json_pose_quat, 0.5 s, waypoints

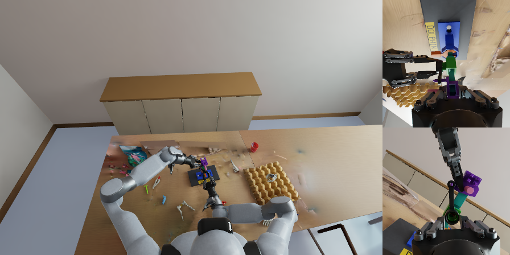R 544 -44 117, 98 21 -2, 19 -82 54, 29. L 575 -22 179, 16 -72 -68, 98 21 0, 22. Camera -54 53 1290, 66 -1 -75, -4 -100 -2
{"right": {"position": [0.544, -0.044, 0.117], "rotation": [0.123, 0.661, 0.270, 0.689], "gripper": 0.029}, "left": {"position": [0.575, -0.022, 0.179], "rotation": [0.312, 0.576, 0.713, -0.250], "gripper": 0.022}}

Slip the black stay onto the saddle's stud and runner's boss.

{"right": {"position": [0.553, -0.042, 0.118], "rotation": [0.122, 0.660, 0.270, 0.691], "gripper": 0.000}, "left": {"position": [0.574, -0.023, 0.179], "gripper": 0.000}}
